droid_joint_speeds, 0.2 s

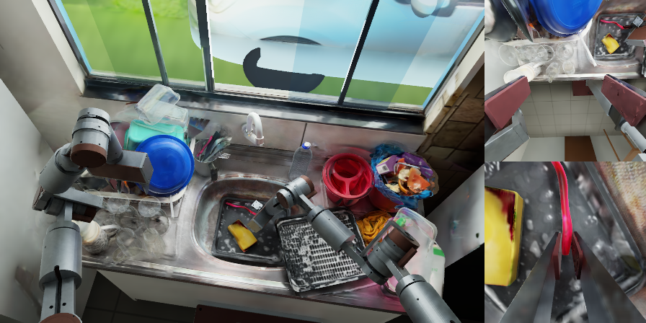R joints -35 104 29 -36 45 66 -13, 552 53 -66, 16 24 -96, 84 -54 0, 11. L joints -156 -65 122 -116 -87 140 -76, 418 408 360, 0 0 -100, -2 -100 0, 84. Camera -7 43 1299, 50 7 -86, 14 -99 0

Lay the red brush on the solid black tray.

[-0.01, 0.00, -0.01, -0.01, -0.01, 0.00, 0.01, 0.88, 0.00, 0.00, 0.00, 0.00, 0.00, 0.00, 0.00, 0.00]
